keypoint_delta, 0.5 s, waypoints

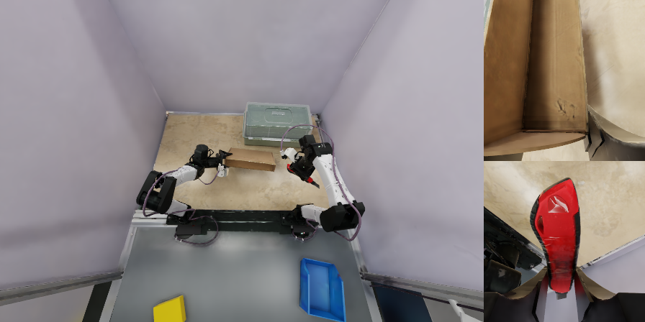R 324 790 339, -2 100 9, 62 -6 78, 33. L -50 847 459, 93 30 20, -9 72 -68, 62. Camera 978, 1 88 47, 100 -2 0

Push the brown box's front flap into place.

R502563527511497522482504455 L495550459499502555494444515
